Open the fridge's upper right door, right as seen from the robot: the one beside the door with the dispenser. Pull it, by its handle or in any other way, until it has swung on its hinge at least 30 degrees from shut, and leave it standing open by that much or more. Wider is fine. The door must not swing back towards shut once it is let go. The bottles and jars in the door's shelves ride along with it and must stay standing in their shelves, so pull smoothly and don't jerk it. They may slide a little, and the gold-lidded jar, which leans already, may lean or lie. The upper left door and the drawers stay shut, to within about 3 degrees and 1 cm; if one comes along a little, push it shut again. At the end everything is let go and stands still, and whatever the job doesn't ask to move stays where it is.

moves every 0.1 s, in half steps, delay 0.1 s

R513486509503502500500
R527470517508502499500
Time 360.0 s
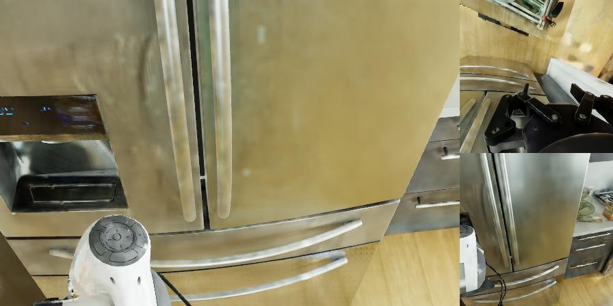C560 R442773333472596504409475468088e497729218

R555438537514506498492
R579410551522508496492
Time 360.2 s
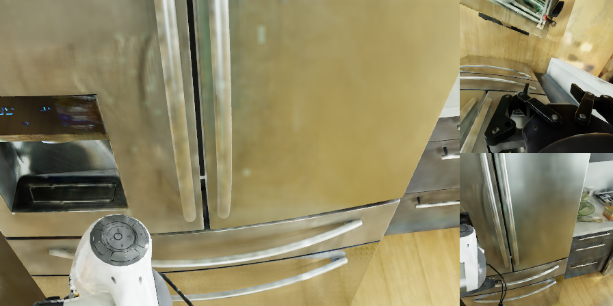C560 R443771334472596506409475468087e497729218

R595392563525510496488
R604386567528510495495
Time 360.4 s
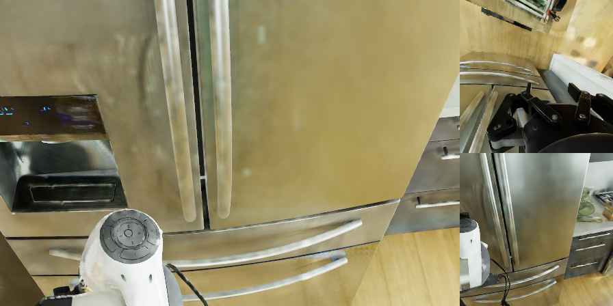C560 R446767336473596510408477469079e497729218

R605386570526508494490
R603388573527508493494
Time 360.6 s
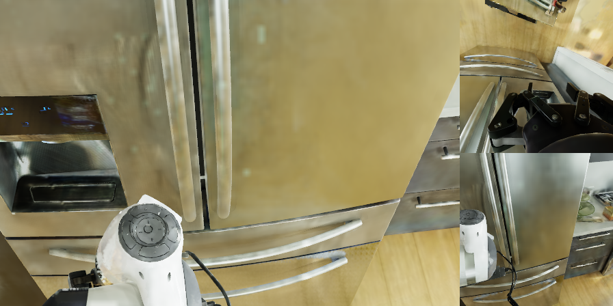C560 R455757342474594520407480471074e497729218

R601388579526508491490
R599390588526508491495
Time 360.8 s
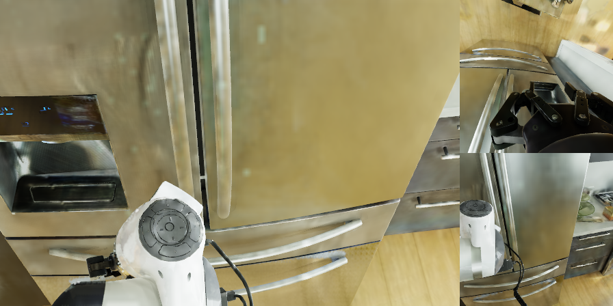C560 R463748347475593527406483472068e496729218

R598392597526508491490
R597392601526508491495
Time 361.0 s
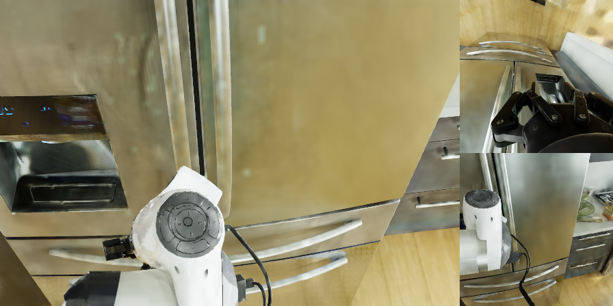C560 R469740352477591534405486473063e496727220

R596394606526510491490
R595394607526510491495
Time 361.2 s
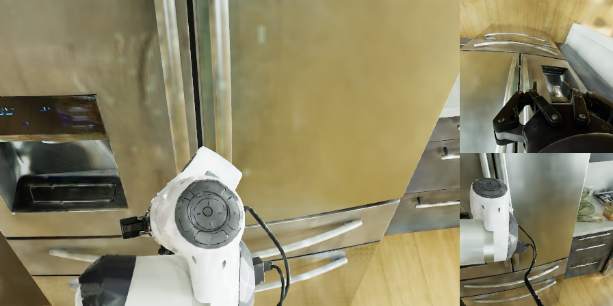C560 R476733359479589541404489475058e495725223

R594396609526510491494
R592396612526510491500
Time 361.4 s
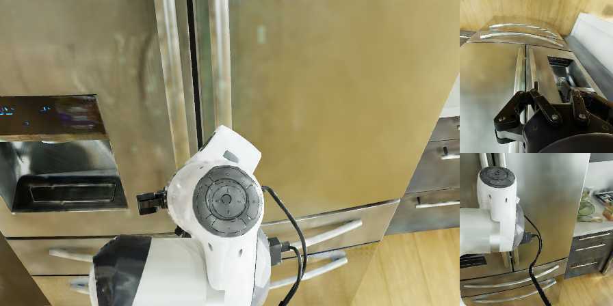C560 R482725366481586548403491477053e495723227

R587402609524508490500
R583408608523508489500
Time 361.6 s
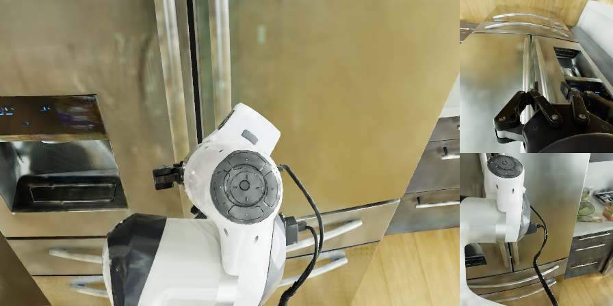C560 R488718373483582555402494479052e494721231

R566428589517506490500
R555444571513506492500
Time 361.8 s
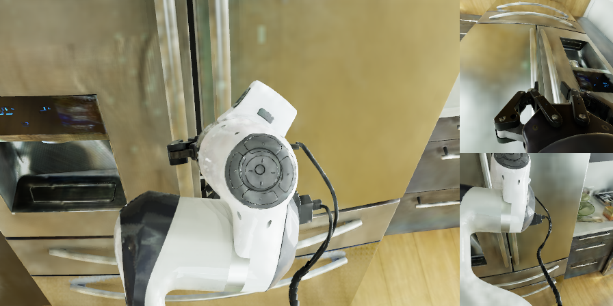C560 R493712380485579559402496481052e494719236

R538464547507504493500
R526476529505502493500
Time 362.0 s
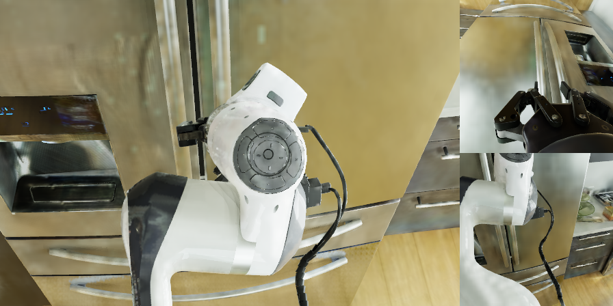C560 R496709384487577562402497482052e494718240

R518484516503500495500
R517486510503500495500
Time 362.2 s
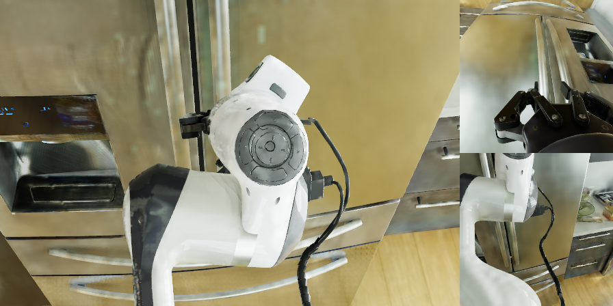C560 R497708386487577562401497483052e494717242

R517490507
R514492508
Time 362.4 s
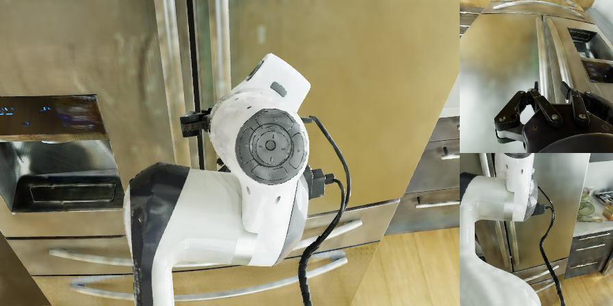C560 R497707386488577563401498483052e494717242

R508496506
R504498505
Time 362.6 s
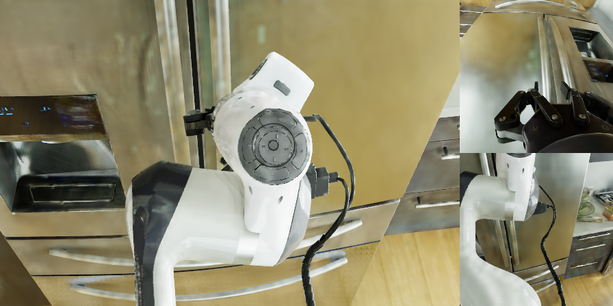C560 R499706387488577563401499483052e493717242

hold
hold
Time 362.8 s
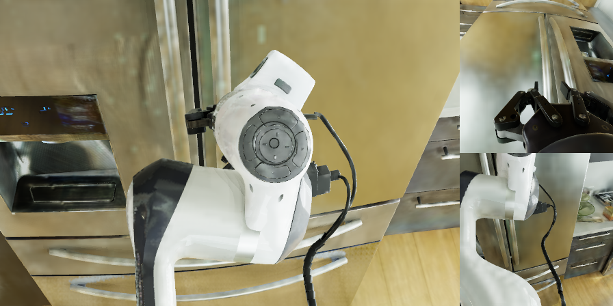C560 R499706387489577563401500483052e493717243

hold
hold
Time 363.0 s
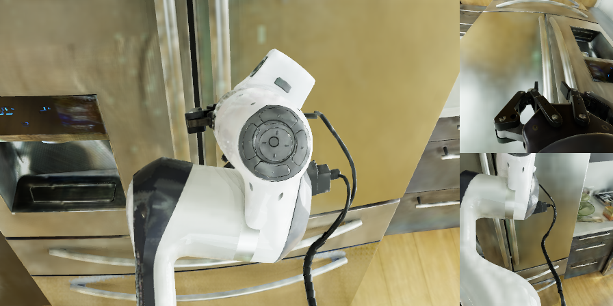C560 R499706388489576563401500483052e493717243

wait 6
R493496520
R490492542
R485492566
R481494585
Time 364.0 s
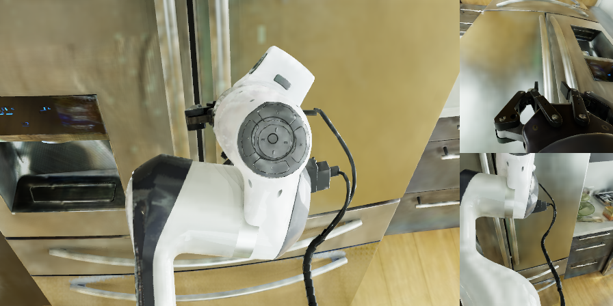C560 R499706388489576564401500483052e493717244

R479496581
R479496571
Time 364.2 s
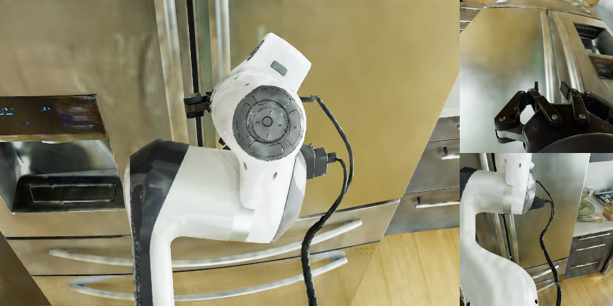C560 R499706393490576564401501483052e493716248

R478492548499498504460
R480490532501498506460
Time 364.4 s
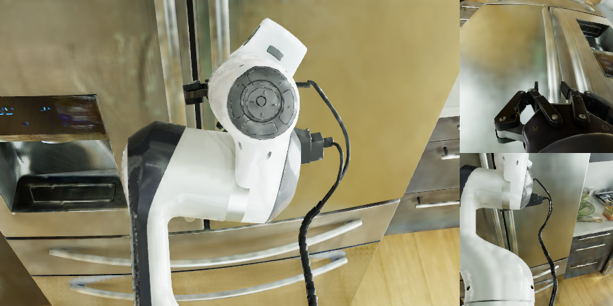C560 R498707400491577563401502484051e492715254

R480488518501498506460
R492490514499500504461
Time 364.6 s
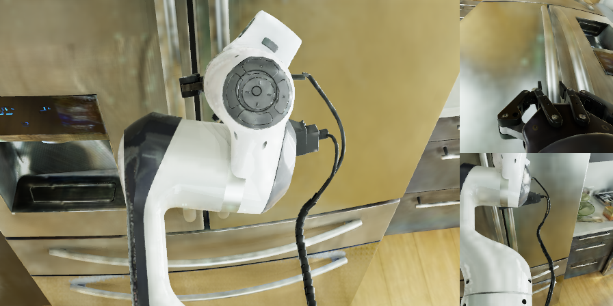C560 R496706401490577563402502483034e492715256

R502494511499502504471
R505494511499502504473
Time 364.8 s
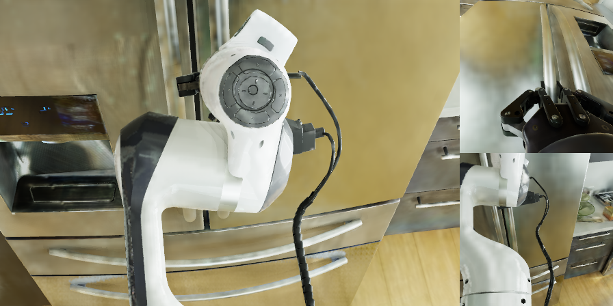C560 R495706401490577563402502482027e492715256

R507494505499500504473
R508494499499500504473
R514494483499496504490
R520494468499494504490
R535494441500488503490
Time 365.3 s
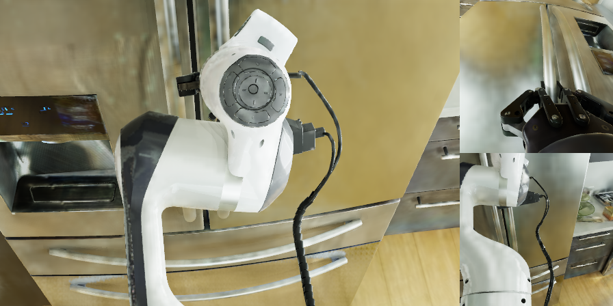C560 R495706401490577563402501482027e492715256

R547494418500484503490
R561494394502480504490
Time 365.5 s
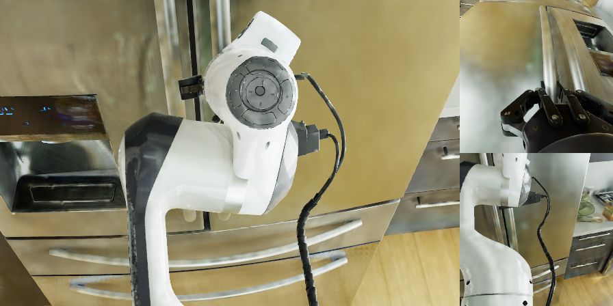C560 R496706399488578562402501479027e492715255

R573494377502478504490
R585494367503476502490
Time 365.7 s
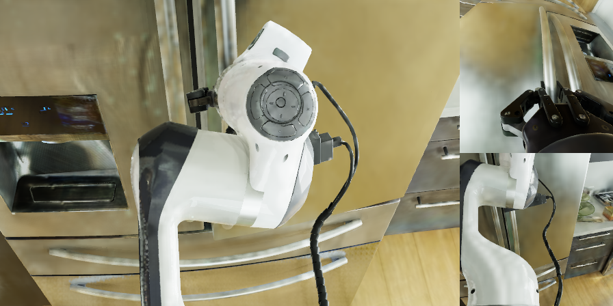C560 R498706395485578561403501476027e493715252

R594494365505476503490
R598494373505478503490
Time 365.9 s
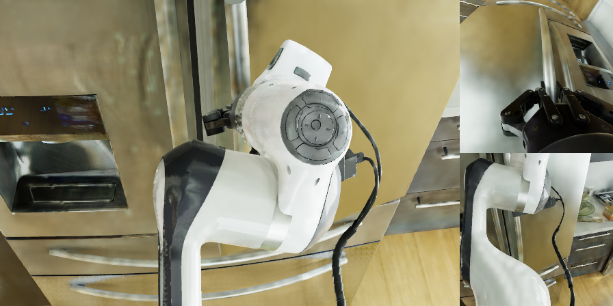C560 R504706385480579559405501468027e495717246

R600494384507478505490
R597492399507480505490
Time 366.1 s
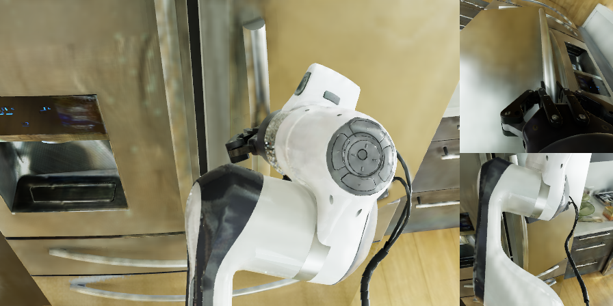C560 R510706375477579557408500462027e498718240

R590492412507480505490
R584494427505482503490
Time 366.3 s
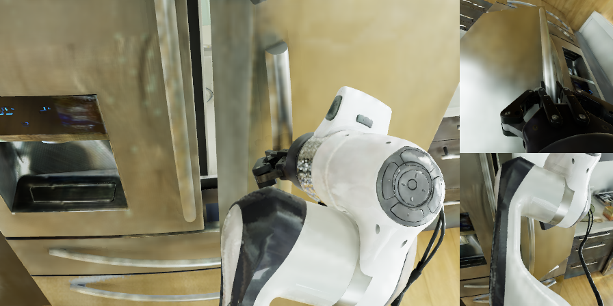C560 R515706369474578556409500458027e499720237

R578494435503484502490
R570494447502486504490
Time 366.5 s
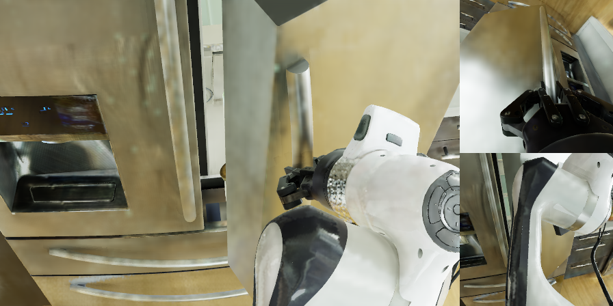C560 R523706361470578556413501452028e502721235

R565494453502488504490
R558494460502490504490
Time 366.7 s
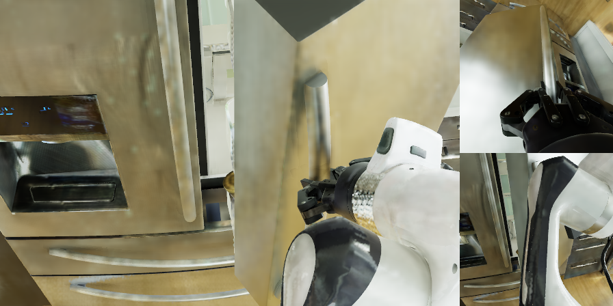C560 R527706358468577555414501449028e504722234

R554494465500490503490
R547494472500492503490
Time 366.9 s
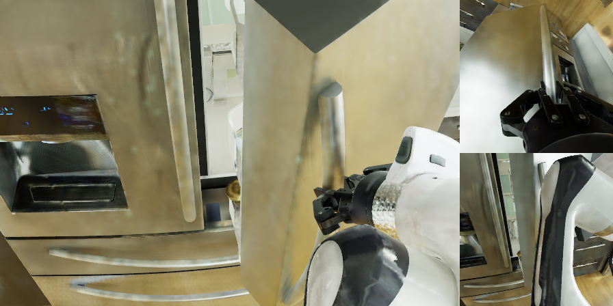C560 R532706355466577554416501445028e506722234

R542494476499494504490
R534494480
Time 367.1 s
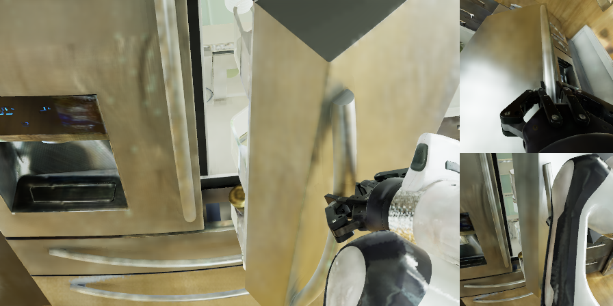C560 R535706352465577553418501443028e507722234

R529494484498496503490
R523494489
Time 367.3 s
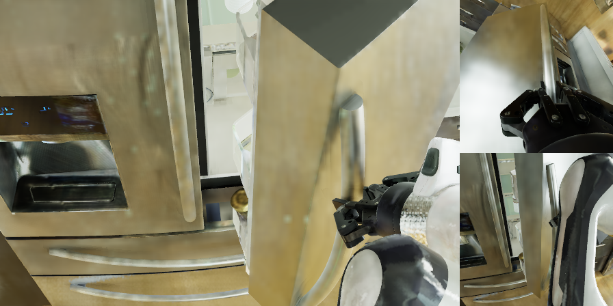C560 R537706351464577553418501442028e508722235

R519494491
R513494495
